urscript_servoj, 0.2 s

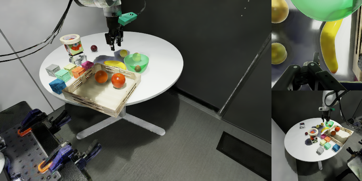R joints -7 47 25 -82 -22 125 -78, 704 158 140, -1 0 -100, -98 -22 2, 65. Camera 205 -412 490, 56 48 -68, 64 -77 -1
servoj([-0.1164, 0.8275, 0.4438, -1.4296, -0.3872, 2.1741, -1.3556])
rq_move(68)

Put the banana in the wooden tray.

servoj([-0.1089, 0.8504, 0.4475, -1.4193, -0.4028, 2.1951, -1.4022])
